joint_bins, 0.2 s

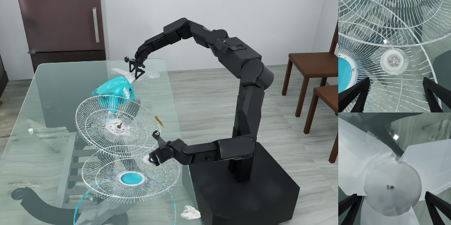R joints -61 78 91 -58 -87 24 33, 401 -629 31, 44 4 -90, 9 -100 0, 99. L joints 43 -38 -27 63 56 -62 -57, 528 261 77, 31 -63 -71, -90 -45 0, 82. Camera 907 1487 1201, -28 -78 -56, -94 34 0

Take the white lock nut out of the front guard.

126 136 125 118 128 127 128 254 129 135 128 122 117 127 134 211
